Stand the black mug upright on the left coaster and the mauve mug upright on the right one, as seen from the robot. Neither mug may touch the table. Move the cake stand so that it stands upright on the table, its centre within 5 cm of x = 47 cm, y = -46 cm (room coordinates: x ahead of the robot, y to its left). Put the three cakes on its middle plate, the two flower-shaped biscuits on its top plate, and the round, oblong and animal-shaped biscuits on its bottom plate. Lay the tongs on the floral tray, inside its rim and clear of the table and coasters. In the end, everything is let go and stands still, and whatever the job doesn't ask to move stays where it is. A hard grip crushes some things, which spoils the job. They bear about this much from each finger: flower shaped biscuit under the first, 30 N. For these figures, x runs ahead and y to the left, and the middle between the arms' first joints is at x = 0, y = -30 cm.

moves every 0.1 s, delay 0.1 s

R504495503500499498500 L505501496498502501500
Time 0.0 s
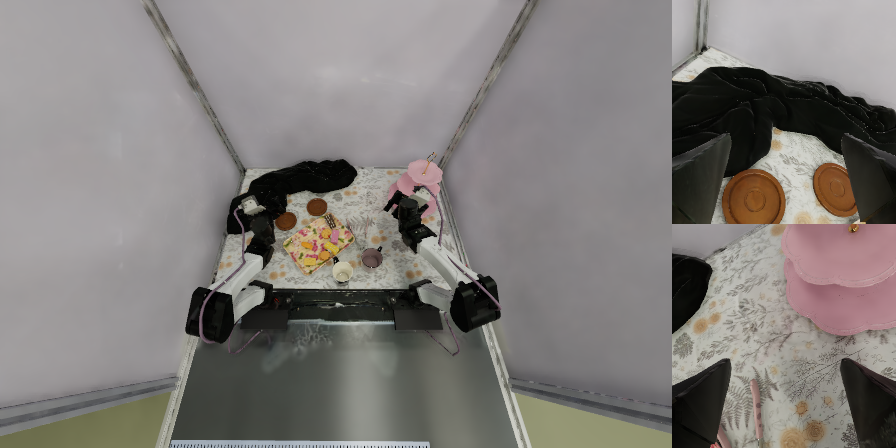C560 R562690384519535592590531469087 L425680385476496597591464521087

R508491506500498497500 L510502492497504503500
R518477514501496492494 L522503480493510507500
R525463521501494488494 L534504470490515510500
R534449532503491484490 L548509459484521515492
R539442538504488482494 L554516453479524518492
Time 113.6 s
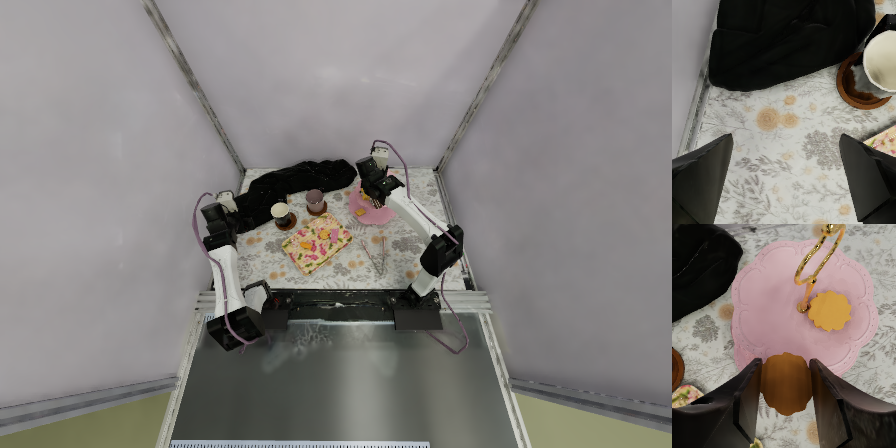C560 R534672403519551584598499478038 L400685363482559579598501522083

R503522520
R501530521498498499500
R497536517496496497500
R496539513495496497500
R496537508494496496500
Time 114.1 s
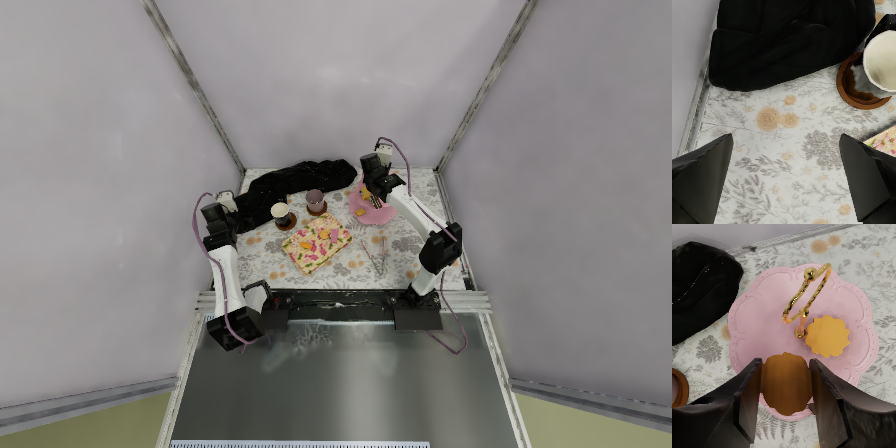C560 R536673409520547586597504475038 L400685363482559579598501522083

R497534505494496496500
R497530503494496496500
R498529501494496496500
R498528500494496496520
R498528500493496496520
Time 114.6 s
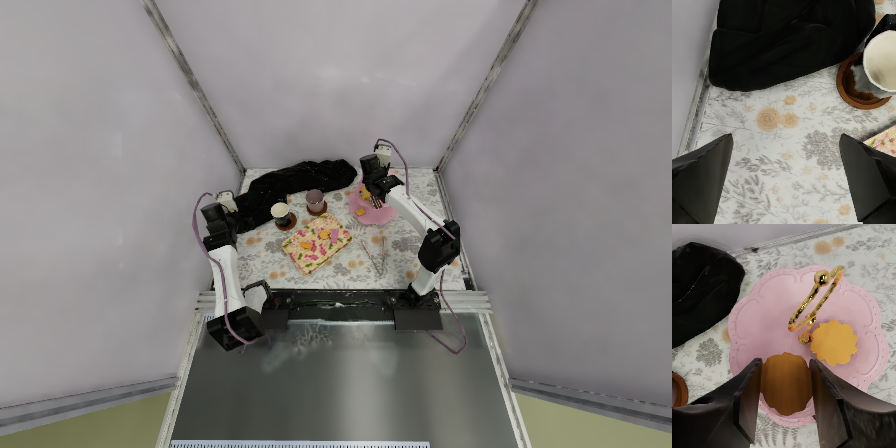C560 R536674411520547586597504476039 L400685363482559579598501522083

R498527499493497496516
R498525499493497496500
R497518495493497496500
R497511491493497496500
R495508485493496496500
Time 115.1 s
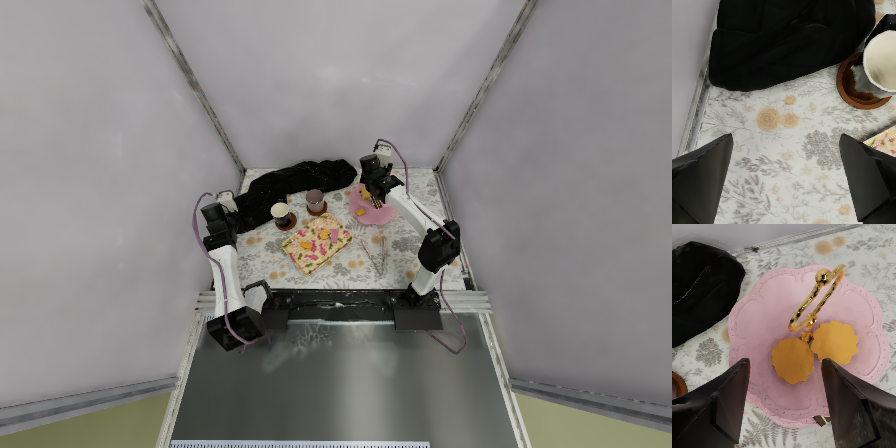C560 R536675411519547586597504476057 L400685363482559579598501522083

R495503482494495496500
R487497469496491497500
R479492457497487498500
R464499448497480497500
R453514444495475496500
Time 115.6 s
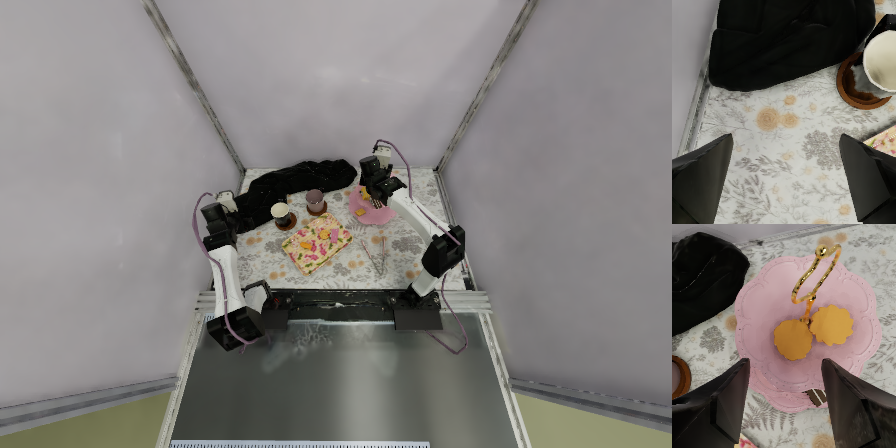C560 R533670403515546587598504481057 L400685363482559579598501522083

R440536449493471494500
R431548455493468493500
R426552459494466494500
R425549461496466495500
R425548462498465497500
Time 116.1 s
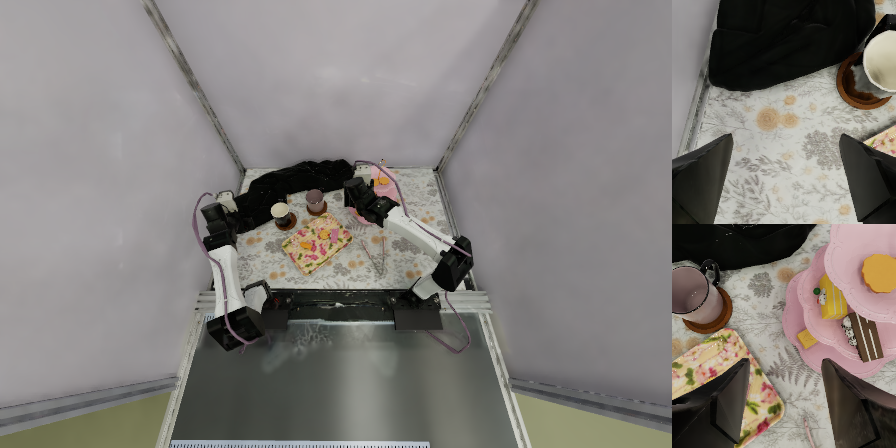C560 R512676385488549586599502513057 L400685363482559579598501522083

R425551462499465497500
R427561463498465496500
R429568463498464496500
R430571463499464496505
R431570462499463497505
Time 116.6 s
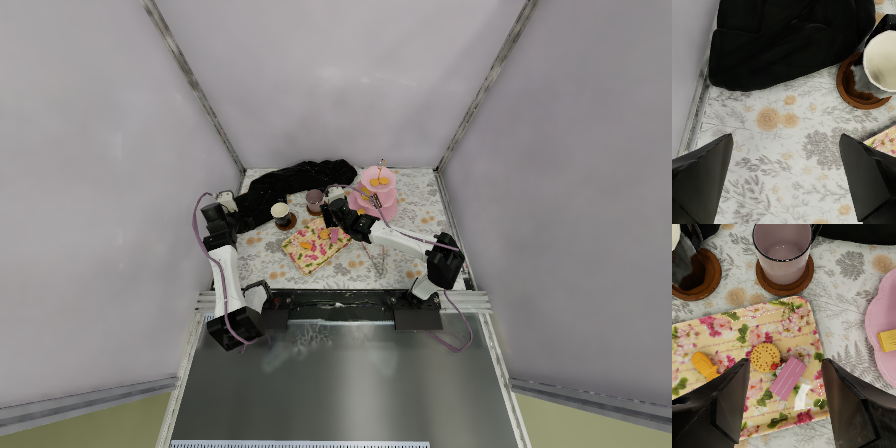C560 R485694371455550574586501552058 L400685363482559579598501522083

R431567462500462498500
R433566461500462499500
R443564466501463499500
R451562469501465499500
R464554477501470499500
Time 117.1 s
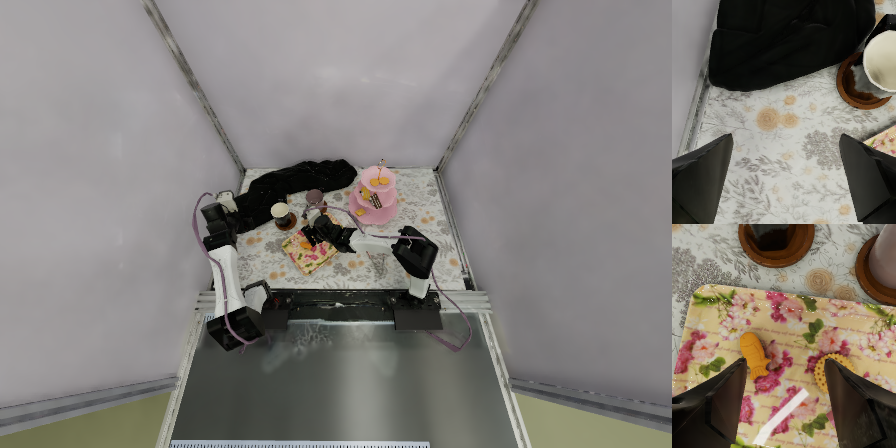C560 R465713363434551554564501577062 L400685363482559579598501522083

R473546482501475500500
R481533486501481500500
R486522490501487501500
R491514492501491501500
R494511493501493500500
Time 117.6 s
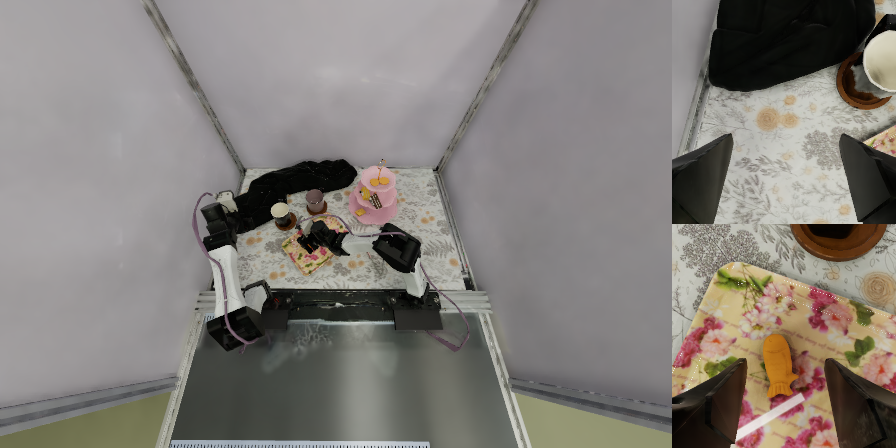C560 R458725360425552541548500588062 L400685363482559579598501522083

R496511494500494500500
R497513493500494499500
R498514493500494499500
R498514493499494498500
R499515493499494498500
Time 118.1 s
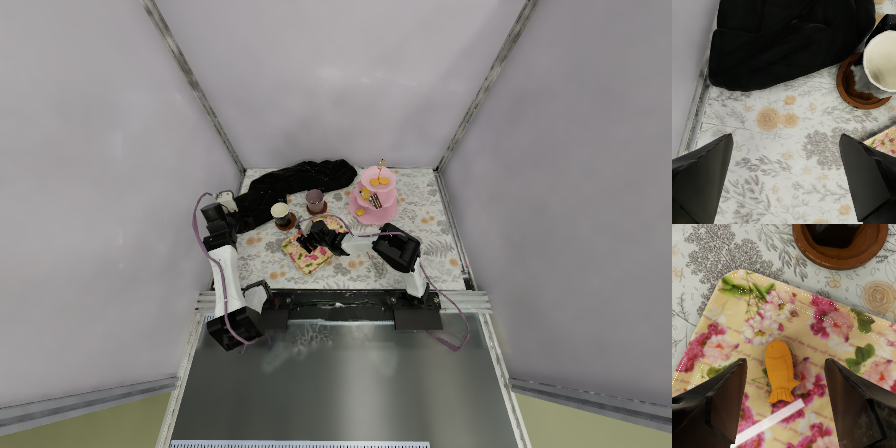C560 R457724360423550540547500588062 L400685363482559579598501522083

R499516493499495498500
R499516493499495497500
R499516493499495497500
R499516494499495497500
R500516494499495497500
R500516494499495497500
R499516493499495497500
R499516493499495497500
R499516493499495497500
R500516494499495497500
R500516494499495497500
R500514494499495498500
